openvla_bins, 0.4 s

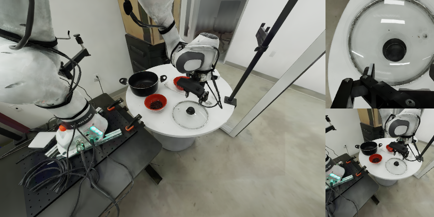R 185 -46 645, 4 66 75, -69 -53 49, 88. Camera 595, -3 -65 -76

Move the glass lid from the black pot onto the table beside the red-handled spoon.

128 128 128 128 128 128 255
